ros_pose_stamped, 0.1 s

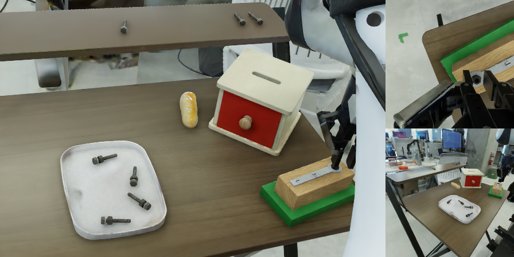R 537 -247 86, -2 0 -100, 15 99 -1, 24. Camera -97 213 690, 74 -22 -63, -17 -98 15
pose: {position: {x: 0.5372, y: -0.2469, z: 0.0859}, orientation: {x: -0.074, y: -0.997, z: 0.003, w: 0.011}}
gripper: {position: 0.0235}

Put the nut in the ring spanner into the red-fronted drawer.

pose: {position: {x: 0.5545, y: -0.2455, z: 0.0838}, orientation: {x: -0.069, y: -0.998, z: 0.003, w: 0.001}}
gripper: {position: 0.0232}
